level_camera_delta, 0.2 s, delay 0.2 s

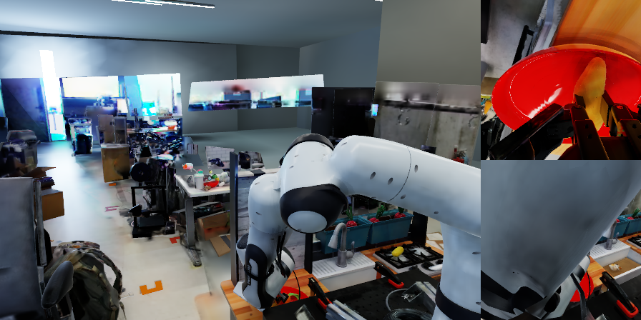R 135 736 935, 35 88 33, -70 1 72, 22. Camera 763, 0 22 98, 100 0 0

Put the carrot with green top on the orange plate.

R502499499500500500532
